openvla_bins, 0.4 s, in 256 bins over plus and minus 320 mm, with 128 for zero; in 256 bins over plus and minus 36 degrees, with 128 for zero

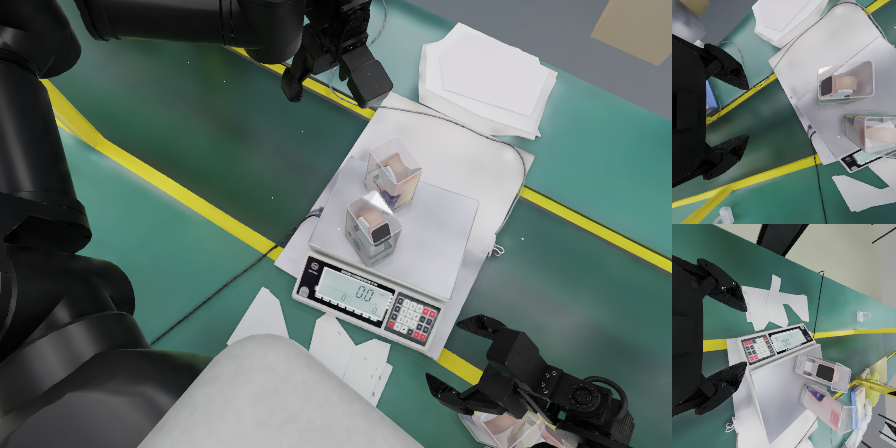R 173 208 692, -51 -6 86, 59 -75 29, 92. L -29 -242 748, -12 19 98, -86 48 -20, 84. Camera 884, 0 -36 -93

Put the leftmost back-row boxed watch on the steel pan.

130 129 128 129 128 130 255 128 128 128 128 128 128 228
